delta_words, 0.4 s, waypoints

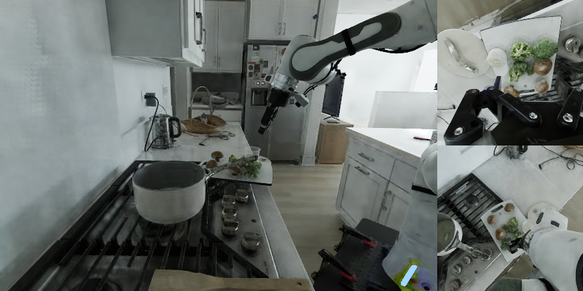R 175 202 830, -30 95 11, -38 -1 -92, 87. Camera 421, 1 30 95, 100 -2 0

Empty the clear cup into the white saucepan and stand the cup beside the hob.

R left 35 down 1 away 27 tipaway 2 ccw 8 tipleft 3
